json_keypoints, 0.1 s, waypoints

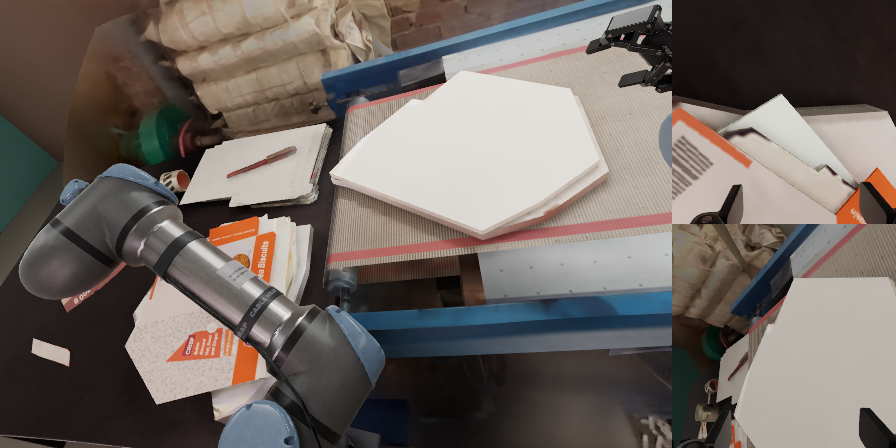R 641 -103 440, 48 74 -48, 5 -57 -82, 88. L 476 988 150, 17 -18 -97, 90 -38 23, 80. Camera -7 5 899, 53 44 -73, 26 -90 -35
{"right": {"points": [583.8, -191.1, 497.9, 638.7, -72.3, 484.5, 643.9, -133.5, 396.1]}, "left": {"points": [454.9, 1010.0, 266.1, 520.8, 969.0, 161.7, 430.8, 1006.7, 138.3]}}

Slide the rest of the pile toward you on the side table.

{"right": {"points": [584.0, -191.9, 497.0, 638.3, -72.7, 484.6, 644.3, -133.3, 395.9]}, "left": {"points": [388.0, 1082.1, 240.4, 446.6, 1057.7, 126.7, 350.2, 1084.5, 115.9]}}
